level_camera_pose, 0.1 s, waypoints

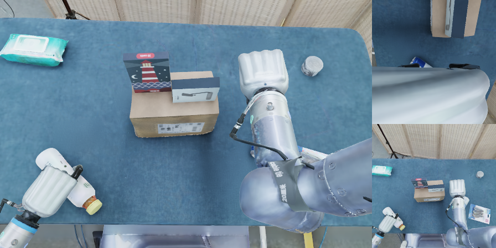R 152 483 280, -5 100 8, -9 -8 99, 53, tips -11 96 114, -24 141 132, -26 82 77, -42 82 68, -57 81 56. L -293 722 135, -2 93 36, 65 -26 72, 56, tips 8 90 121, 24 138 140, 34 77 102, 40 80 69, 56 80 59. Camera 758, 4 92 38, 100 -4 0
R538621320495600508491492599053t500500500i500500500m500500500r500500500l500500500 L427681284498593536565474572056t500500500i500500500m500500500r500500500l500500500

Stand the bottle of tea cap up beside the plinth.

R538621320495600508491492599059t501501498i500499500 L427681284498593537564473572010
